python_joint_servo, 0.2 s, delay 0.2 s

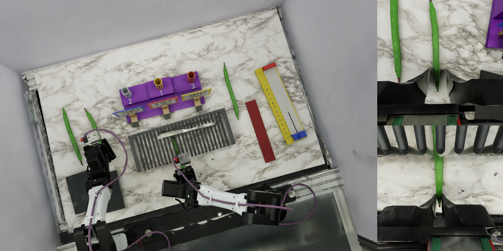R joints 67 106 66 -39 19 63, 161 8 17, 36 3 -93, 3 -100 -2, 15. L joints -2 96 41 10 -6 -7, 384 309 19, 71 8 -70, 12 -99 1, 41. Camera 236 -21 1342, 11 -3 -99, -27 -96 0
right.servo_j([1.163, 1.856, 1.153, -0.680, 0.339, 1.098])
right.gripper.move(0.015)
left.servo_j([-0.035, 1.672, 0.708, 0.183, -0.099, -0.126])
left.gripper.move(0.041)

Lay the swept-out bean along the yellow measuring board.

right.servo_j([1.096, 1.651, 0.901, -0.521, 0.229, 0.605])
right.gripper.move(0.000)
left.gripper.move(0.042)
